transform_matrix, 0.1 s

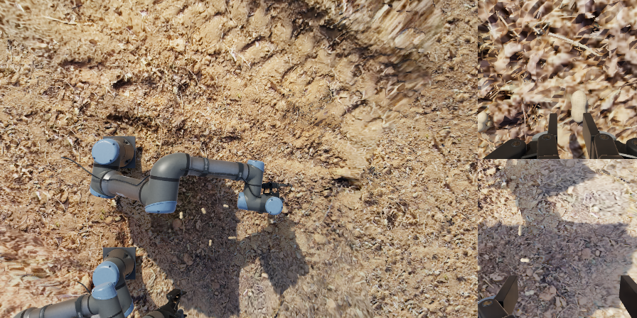R 379 -329 456, 47 3 -88, 1 -100 -2, 87. L 751 44 59, 1 0 -100, 100 4 1, 24. Camera 562 250 1991, 2 0 -100, 100 0 2
right matrix: 0.885 0.009 0.466 0.379 -0.004 -1.000 0.026 -0.329 0.466 -0.025 -0.884 0.456; gripper: 0.087
left matrix: -0.040 0.999 0.011 0.751 0.999 0.040 0.001 0.044 0.000 0.011 -1.000 0.059; gripper: 0.024

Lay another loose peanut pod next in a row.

left matrix: -0.039 0.999 0.013 0.744 0.999 0.039 0.000 0.043 -0.001 0.013 -1.000 0.075
